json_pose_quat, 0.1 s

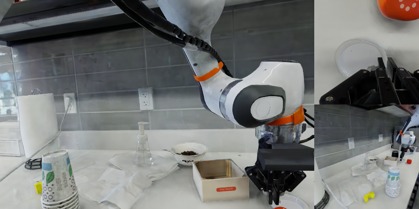R 510 -341 24, 14 3 -99, -25 97 0, 8. Camera -24 -301 334, 89 45 -10, 44 -89 -7
{"arm": {"position": [0.510, -0.341, 0.024], "rotation": [0.071, -0.127, 0.989, 0.008], "gripper": 0.008}}

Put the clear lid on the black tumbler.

{"arm": {"position": [0.497, -0.344, 0.053], "gripper": 0.000}}
